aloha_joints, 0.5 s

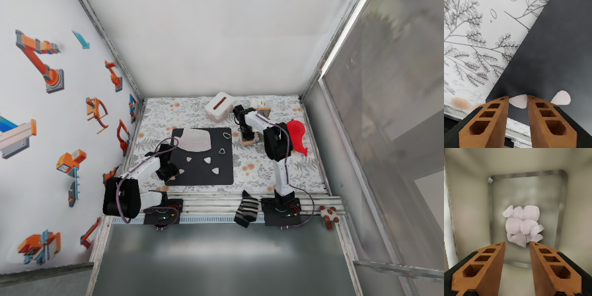R joints 25 125 97 -58 19 109, 417 -175 41, 19 -28 -94, -98 -10 -17, 34. L joints -8 70 31 -50 -2 -43, 157 283 14, 0 1 -100, 58 -81 0, 26. Camera -177 -15 954, 48 1 -88, -1 -100 -2
[-0.137, 1.216, 0.534, -0.878, -0.037, -0.746, 0.27, 0.430, 2.180, 1.698, -1.016, 0.334, 1.901, 0.35]

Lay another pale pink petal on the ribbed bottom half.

[-0.161, 1.176, 0.653, -1.050, -0.029, -0.757, 0.23, 0.439, 2.164, 1.717, -1.047, 0.338, 1.910, 0.35]
